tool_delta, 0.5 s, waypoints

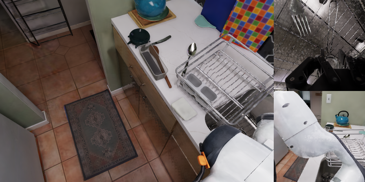R 528 934 248, -23 93 30, -86 -34 38, 40. Camera 999, 0 85 53, 100 0 0

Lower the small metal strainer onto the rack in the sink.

R493524402499500500499
